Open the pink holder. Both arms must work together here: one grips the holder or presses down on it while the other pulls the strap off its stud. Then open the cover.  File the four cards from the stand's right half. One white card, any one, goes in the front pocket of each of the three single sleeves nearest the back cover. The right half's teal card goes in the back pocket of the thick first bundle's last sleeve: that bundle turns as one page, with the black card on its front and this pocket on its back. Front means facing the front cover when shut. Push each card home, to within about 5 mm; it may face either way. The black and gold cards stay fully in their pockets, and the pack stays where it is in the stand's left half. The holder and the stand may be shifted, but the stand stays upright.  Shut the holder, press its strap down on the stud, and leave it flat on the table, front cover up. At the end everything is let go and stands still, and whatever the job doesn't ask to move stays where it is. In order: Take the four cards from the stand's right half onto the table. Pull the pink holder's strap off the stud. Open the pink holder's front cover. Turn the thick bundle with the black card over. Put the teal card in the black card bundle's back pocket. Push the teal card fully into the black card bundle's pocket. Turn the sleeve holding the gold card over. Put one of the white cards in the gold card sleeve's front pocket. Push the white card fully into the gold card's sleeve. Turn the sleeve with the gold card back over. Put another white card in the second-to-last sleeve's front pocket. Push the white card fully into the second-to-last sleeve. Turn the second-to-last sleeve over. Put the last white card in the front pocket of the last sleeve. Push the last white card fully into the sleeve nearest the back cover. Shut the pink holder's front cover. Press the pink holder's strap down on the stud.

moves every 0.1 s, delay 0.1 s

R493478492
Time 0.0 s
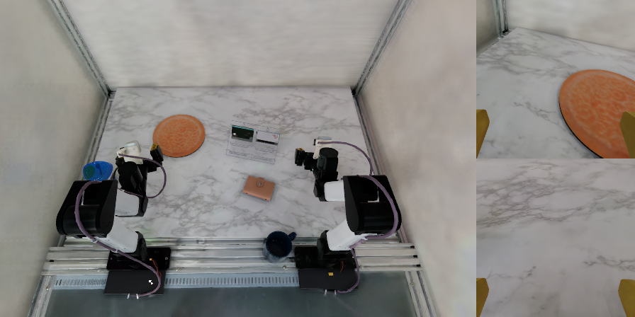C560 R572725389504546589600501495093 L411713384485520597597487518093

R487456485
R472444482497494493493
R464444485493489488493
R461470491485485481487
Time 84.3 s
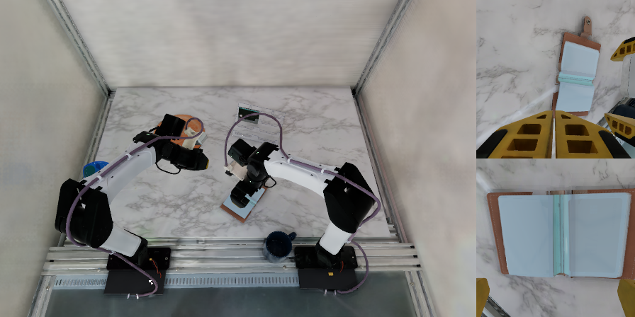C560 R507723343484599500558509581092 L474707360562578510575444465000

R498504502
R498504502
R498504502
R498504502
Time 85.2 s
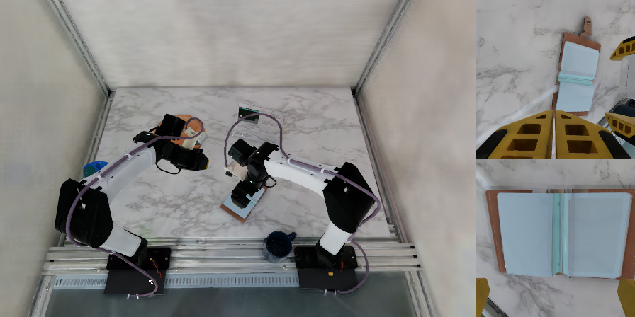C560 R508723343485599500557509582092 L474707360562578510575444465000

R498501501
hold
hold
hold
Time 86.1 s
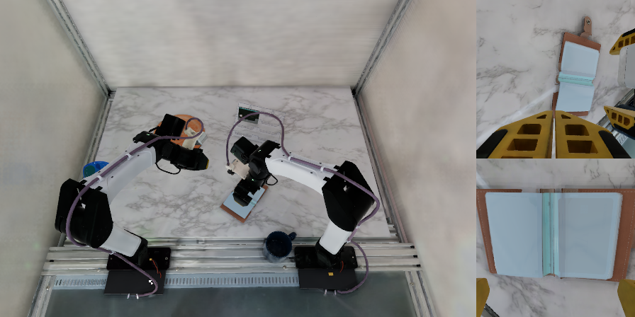C560 R510724346485599500557508582092 L474707360562578510575444465000

R541493501501492498500
R545495500500491498500
R547496501500491497500
R546497501500489497500
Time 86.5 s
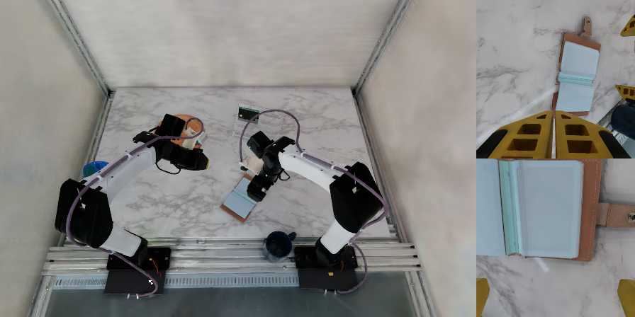C560 R522725350487599500554507584092 L474707360562578510575444465000

R544497500501489497500
R545497500501489497500
R545497500501488497500
R544497501501488497500
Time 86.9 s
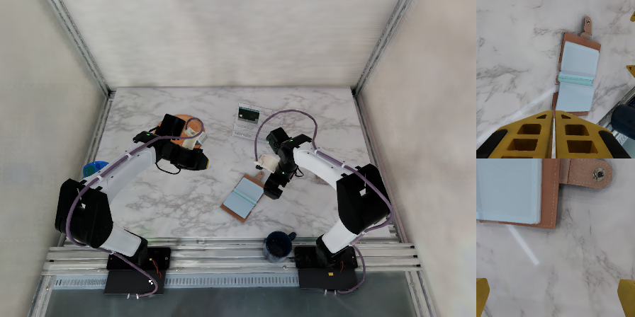C560 R536727353489599500549505587092 L474707360562578510575444465000

R544498501500488497500
R544498501500488497500
R542498500500488498500
R542499499500488497500
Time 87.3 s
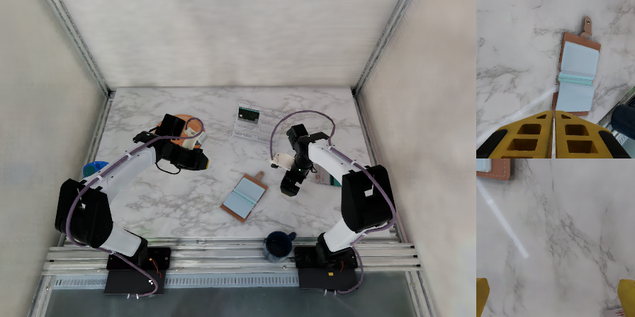C560 R550728357491600501544503590092 L474707360562578510575444465000

R542500500500488497500
R540501501500488497500
R540502502500488497500
R541504503499488497500
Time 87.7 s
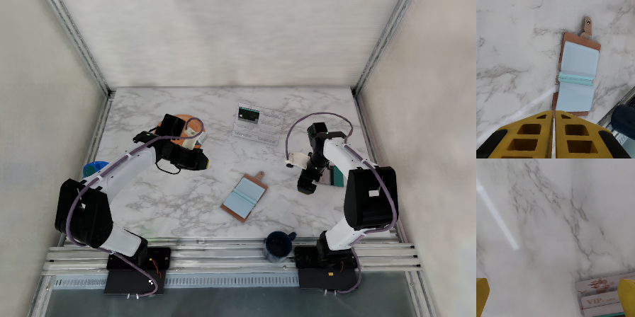C560 R564729359494600501538501592092 L474707360562578510575444465000

R539506504499488497500
R540505507500488497500
R540503511501488498500
R539501514502488498500
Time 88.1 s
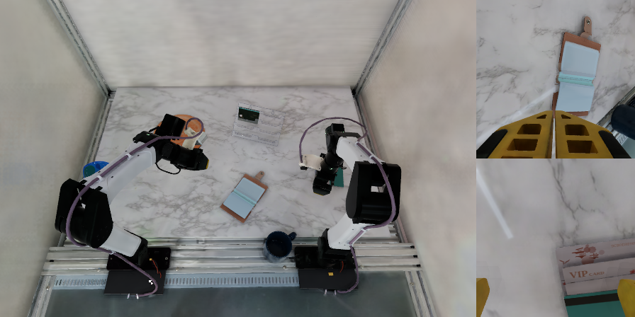C560 R577732359496600498532503595092 L474707360562578510575444465000

R539499517503488497500
R536498516503489497500
R532497514503490497500
R528497512502491498500
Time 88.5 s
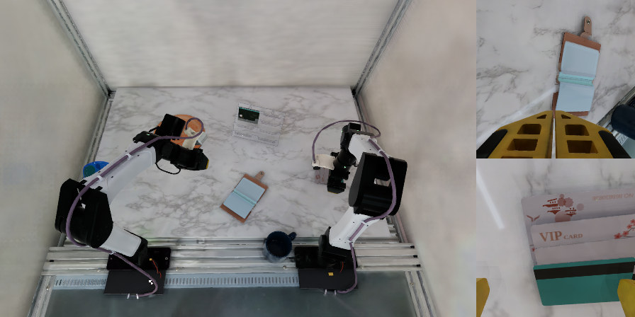C560 R589735362498600499525501597092 L474707360562578510575444465000

R518496509502493498500
R514498509501494499500
R511499507501495499500
R512501507501496499500
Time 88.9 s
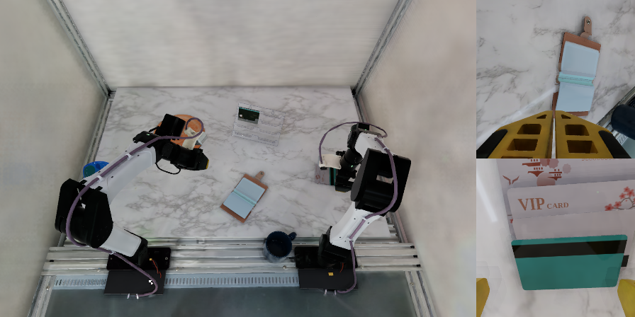C560 R595736364499600500520500598092 L474707360562578510575444465000

R511500506501497499500
R510499507501497499500
R510499507501497499500
R510499507501497499500
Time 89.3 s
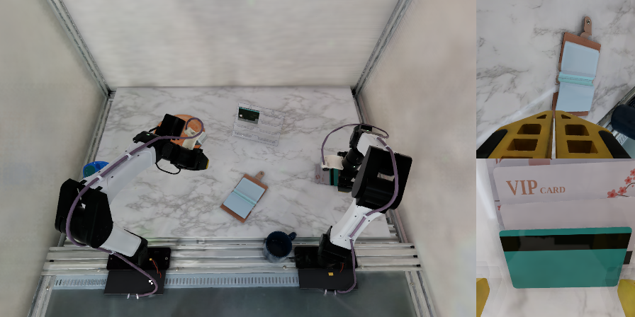C560 R598738365499600500517501598092 L474707360562578510575444465000

R510498506
R507497506
R505495506
R503494505
